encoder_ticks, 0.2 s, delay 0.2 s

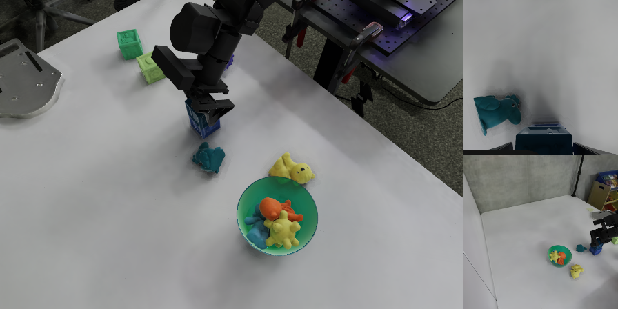R joints -8 142 102 -14 -3 -3, 553 -76 79, 57 -4 -82, -8 -100 -1, 74. Camera 756 258 627, -29 -34 -89, -75 66 -1
1953,3669,3205,1887,2019,2017,74

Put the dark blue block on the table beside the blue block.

1953,3669,3205,1887,2021,2020,60
